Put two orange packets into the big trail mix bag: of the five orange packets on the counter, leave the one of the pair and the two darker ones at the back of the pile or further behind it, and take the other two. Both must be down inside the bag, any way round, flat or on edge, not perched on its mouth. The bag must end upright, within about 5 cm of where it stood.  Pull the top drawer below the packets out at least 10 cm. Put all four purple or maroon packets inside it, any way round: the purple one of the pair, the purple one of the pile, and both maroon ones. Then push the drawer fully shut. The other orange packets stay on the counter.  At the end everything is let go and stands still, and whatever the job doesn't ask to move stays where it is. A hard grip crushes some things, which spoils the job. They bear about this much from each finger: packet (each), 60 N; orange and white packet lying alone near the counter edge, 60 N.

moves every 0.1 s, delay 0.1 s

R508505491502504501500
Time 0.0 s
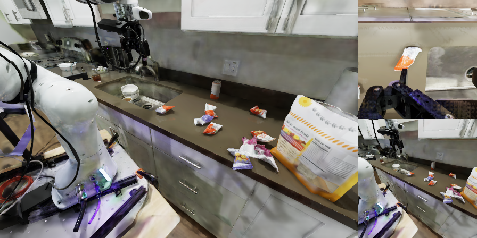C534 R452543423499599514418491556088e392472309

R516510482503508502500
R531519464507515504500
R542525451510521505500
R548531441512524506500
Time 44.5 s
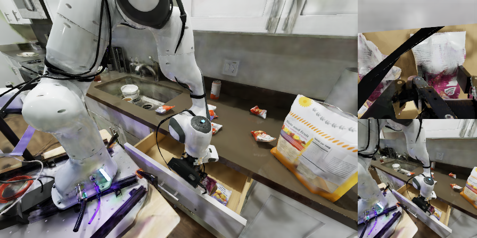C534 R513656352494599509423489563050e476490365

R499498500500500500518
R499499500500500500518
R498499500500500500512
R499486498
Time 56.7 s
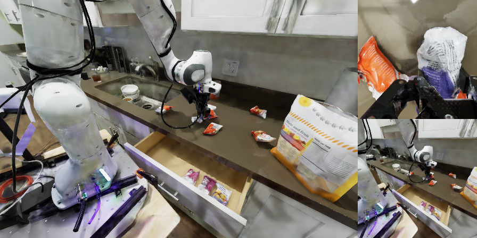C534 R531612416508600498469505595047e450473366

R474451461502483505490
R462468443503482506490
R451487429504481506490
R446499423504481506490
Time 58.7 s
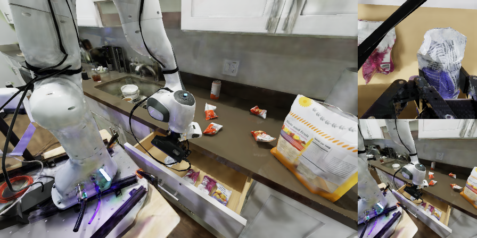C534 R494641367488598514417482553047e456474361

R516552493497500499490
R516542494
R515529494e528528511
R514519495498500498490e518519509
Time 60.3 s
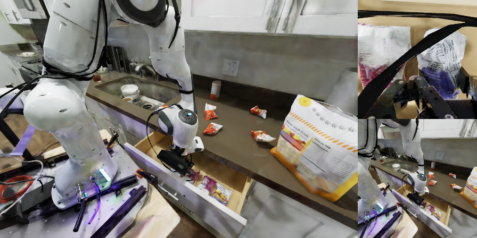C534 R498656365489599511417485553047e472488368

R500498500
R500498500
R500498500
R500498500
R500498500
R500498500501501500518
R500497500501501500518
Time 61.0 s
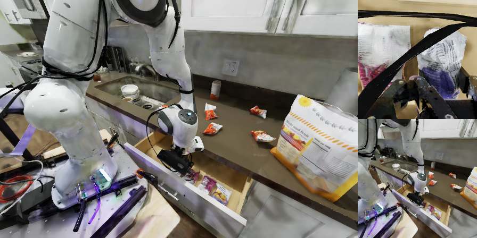C534 R498656365489599511417485553047e472488368

R500497500501501500518
R500497500501500500512
R501485498
R502473496
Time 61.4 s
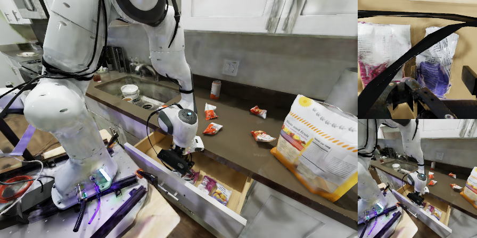C534 R499656366489599511417485553065e470486367

R501452496
R498435498502502502500
R495425498504502502500
R492421497505503502500
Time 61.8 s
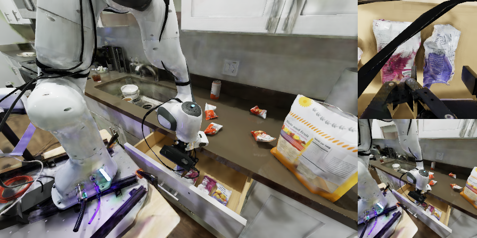C534 R504640362491599510416487553065e458476361

R500433476506503502500
R508446457507504502500
R517463438507504502500
R524475427505504503500
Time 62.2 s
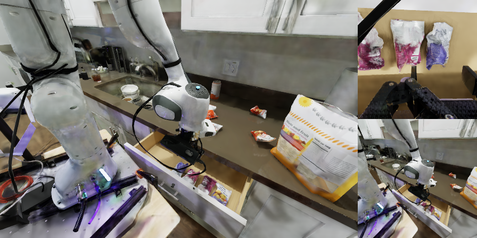C534 R508625353492598516418485555065e447467350

R523484420505502503500
R522489416504500503500
R511501419503500503500
R501514422502499503500
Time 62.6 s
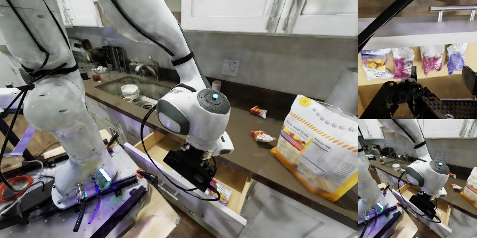C534 R514619326495597523420482558065e448467342

R495535445501498504500
R495553466500498504500
R499559486499497505500
R503560496498497505500
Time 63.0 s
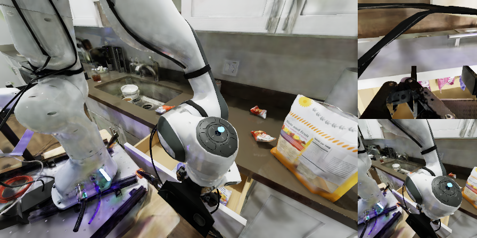C534 R512627316495597526421481558065e456471341

R509547502497497504500
R512534505498497503500
R518520511500498500500
R523512517501499497500
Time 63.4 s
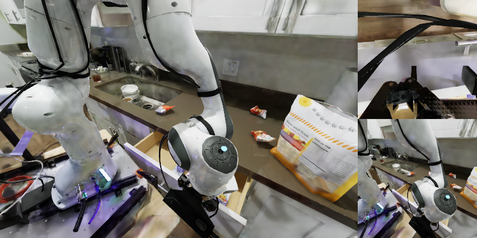C534 R514637319492597525421479557065e467477344

R530508529504500494500
R537506541506501491500
R543505549508501489500
R545505553508501489500
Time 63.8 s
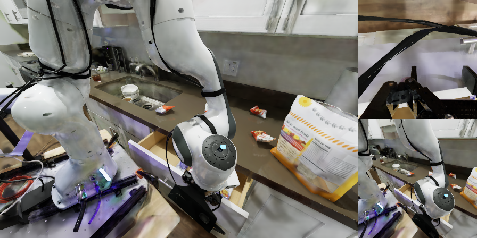C534 R521638329501595530420483557065e468479345

R546505554509501489500
R545505553509501489500
R542506549508501489500
R539506544508501490500
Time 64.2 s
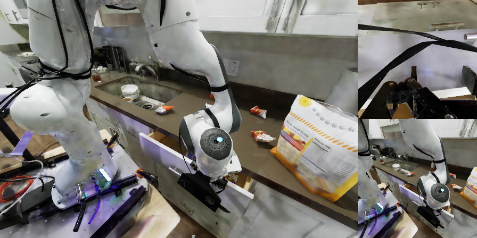C534 R531637343512592538419487558065e469479347

R532507535506500493500
R527508527504500495500
R522508521502499497500
R518509517
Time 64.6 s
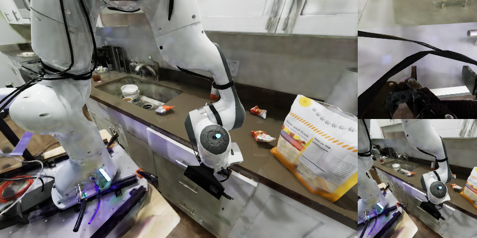C534 R538637353518589542419489558065e471481348

R516509515
R516509514
R514509512
R512509509
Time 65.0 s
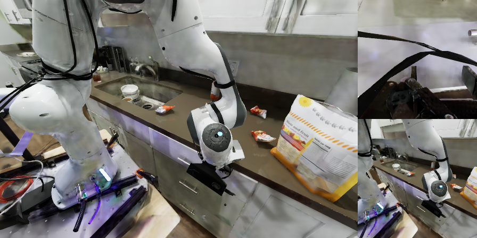C534 R540637355519588543419490557065e472482349

R510509507
R508509506
R507509506
R504507505
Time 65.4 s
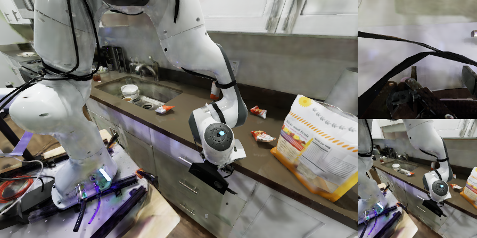C534 R542638356519589543418490557065e473483349

R502505504
R500502503
R500500503
R500499503
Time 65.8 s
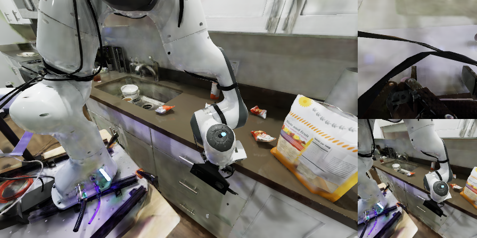C534 R543639356518589542419490557065e474484349

R500498503
R500498503
R500498503
R500498503
R500498503
R500498503
R500498503
R493490493
R487483484
R483469479503511505500
R480457474505522510500
R477448476507534515500
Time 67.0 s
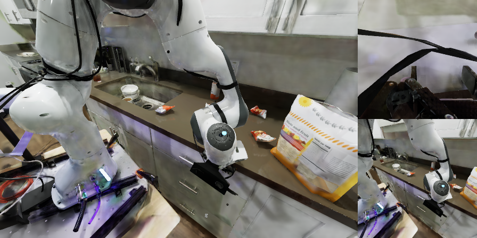C534 R543636354519589541424487564065e471481349

R476443481509541518500
R477441489511544519500
R476443492511545520500
R476448496512546520500
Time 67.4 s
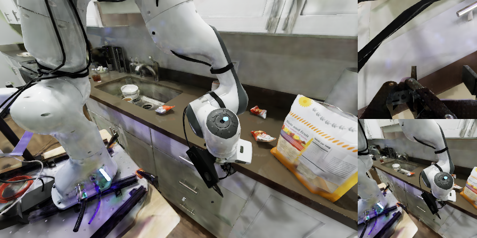C534 R543622349521590539462471588065e461474346

R476451498512547520500
R474458500512547520500
R474462501511546520500
R475467504511546520500
